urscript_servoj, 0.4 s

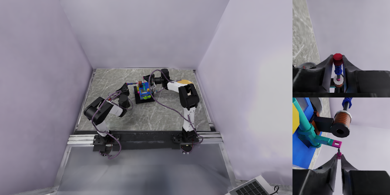R joints 19 120 79 20 -65 -111, 467 9 186, 7 99 -15, -2 15 99, 9. L joints -35 98 27 75 -52 -87, 394 171 186, 95 30 4, -4 -1 100, 21. Camera -196 22 937, 53 -3 -85, -2 -100 2
servoj([0.3373, 2.0972, 1.3785, 0.3497, -1.1298, -1.9324]) # right
rq_move(229) # right
servoj([-0.6072, 1.7102, 0.4761, 1.3042, -0.9107, -1.5195]) # left
rq_move(192) # left

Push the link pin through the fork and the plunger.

rq_move(255) # right
servoj([-0.6237, 1.7306, 0.4923, 1.3057, -0.9300, -1.5196]) # left
rq_move(255) # left
